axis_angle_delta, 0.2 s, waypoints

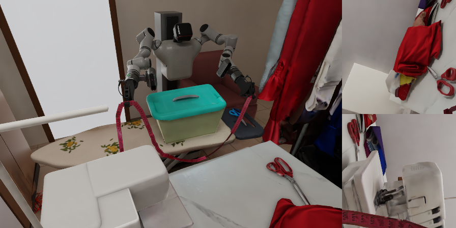R 697 -513 294, 94 -33 -12, 9 -11 99, 1. L 707 74 215, 96 -16 -24, -28 -30 -91, 1. Camera 1328 -604 644, -78 32 -53, 38 92 0

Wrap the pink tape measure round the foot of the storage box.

right position: 0.0 0.0 0.0; rotation: 0.02 -0.92 0.40 0.3; gripper: 0.0
left position: 0.0 -0.2 0.2; rotation: -0.26 -0.67 -0.69 0.3; gripper: 0.0
